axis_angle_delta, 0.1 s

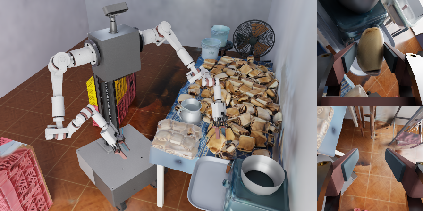R 561 -303 272, 38 32 -87, 64 -77 0, 50. L 822 162 298, 53 -39 -75, -9 -91 41, 46. Base. Head 0 52. Camera 1498 -877 1324, -63 54 -56, 65 76 0

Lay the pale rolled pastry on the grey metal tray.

right position: 0.0 0.0 0.0; rotation: -0.10 0.47 -0.88 0.1; gripper: 5.1
left position: 0.0 0.0 0.0; rotation: -0.68 -0.43 -0.59 0.1; gripper: 4.3
base: -0.1 0.0 -1.2
head: 0.0 -0.2
